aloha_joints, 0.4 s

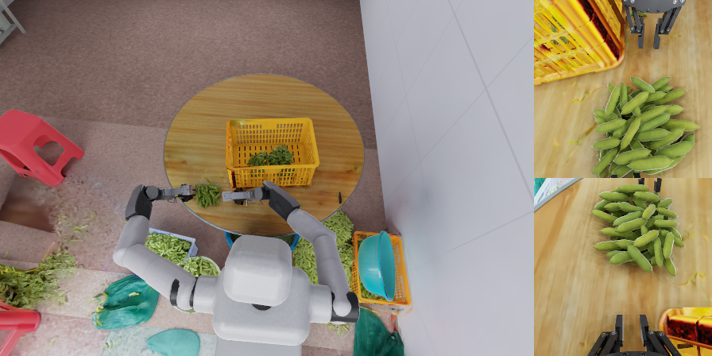R joints 58 -1 -77 -48 5 14 37, 517 193 27, 25 61 -75, 91 13 40, 18. L joints -51 59 75 -47 -24 -30 -47, 521 403 25, 46 -52 -73, -89 -20 -41, 18. Camera -107 -1 1309, 51 2 -86, 9 -100 2
[-0.896, 1.023, 1.306, -0.815, -0.421, -0.522, -0.827, 0.26, 1.009, -0.012, -1.347, -0.845, 0.092, 0.238, 0.650, 0.26]

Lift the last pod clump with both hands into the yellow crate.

[-0.873, 1.072, 1.315, -0.962, -0.407, -0.447, -0.770, 0.25, 1.008, -0.027, -1.350, -0.814, 0.089, 0.220, 0.647, 0.25]
